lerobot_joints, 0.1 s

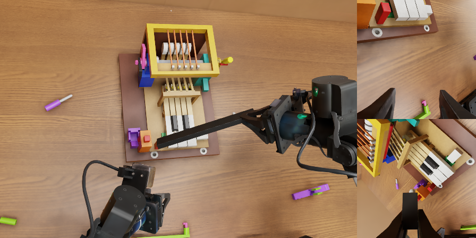R joints 15 80 78 -57 -24 75, 314 -97 261, 37 51 -77, -68 -42 -60, 12. L joints -28 37 25 -34 21 -30, 169 87 142, 40 -62 -67, -26 -78 57, 44. Camera 140 206 860, 27 -23 -93, -6 -97 23
{"right_j1.pos": 15.1, "right_j2.pos": 79.7, "right_j3.pos": 77.9, "right_j4.pos": -57.1, "right_j5.pos": -23.8, "right_j6.pos": 75.1, "right_grip.pos": 13, "left_j1.pos": -28.0, "left_j2.pos": 37.0, "left_j3.pos": 24.7, "left_j4.pos": -33.7, "left_j5.pos": 20.6, "left_j6.pos": -30.3, "left_grip.pos": 47}

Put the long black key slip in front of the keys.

{"right_j1.pos": 10.4, "right_j2.pos": 82.7, "right_j3.pos": 71.1, "right_j4.pos": -62.6, "right_j5.pos": -30.4, "right_j6.pos": 84.4, "right_grip.pos": 0, "left_j1.pos": -28.0, "left_j2.pos": 37.0, "left_j3.pos": 24.7, "left_j4.pos": -33.7, "left_j5.pos": 20.6, "left_j6.pos": -30.3, "left_grip.pos": 47}
